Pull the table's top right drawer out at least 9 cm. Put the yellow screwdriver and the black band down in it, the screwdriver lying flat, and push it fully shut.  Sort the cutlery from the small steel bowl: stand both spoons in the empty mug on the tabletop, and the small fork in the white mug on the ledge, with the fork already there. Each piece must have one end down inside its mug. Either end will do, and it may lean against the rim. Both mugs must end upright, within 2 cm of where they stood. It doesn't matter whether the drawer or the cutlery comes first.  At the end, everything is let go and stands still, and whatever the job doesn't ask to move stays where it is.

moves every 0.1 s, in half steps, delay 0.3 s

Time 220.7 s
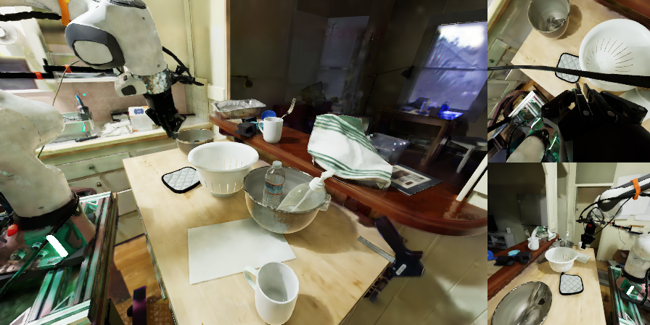C527 R446557406499592540594515468016e334468348

R529546663485490508500e693454535
R523556669481492503500e683466566
R516564672480492499500e664478593
R507570675481492493500e643488614
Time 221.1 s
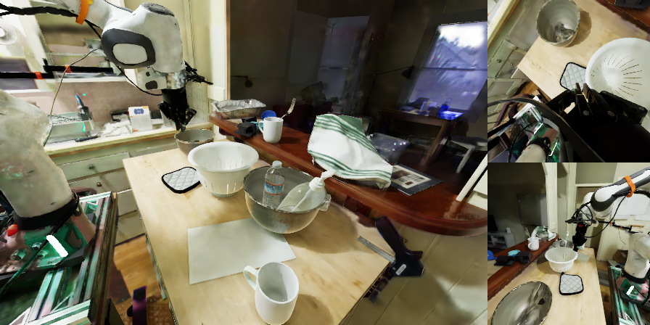C527 R448557424492592538595518475016e355460340

R499574674481492487500e618498631
R490574671483492483500e592508640
R484572666483492480500e564514646
R477568659486492478500e542520644
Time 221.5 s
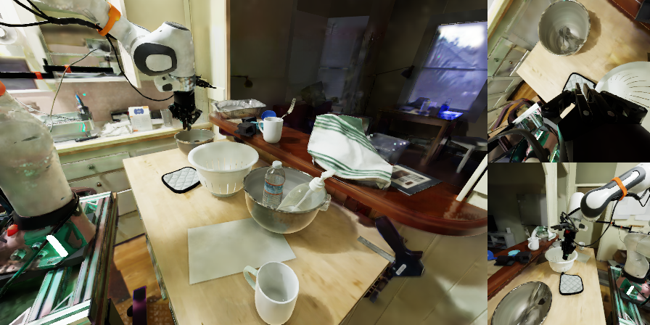C527 R446564446490595530597516480016e376457347

R473562649489492475500e524524636
R468556640492492475500e510526624
R465548627496492477500e500526612
R467540611498494480500e491526599
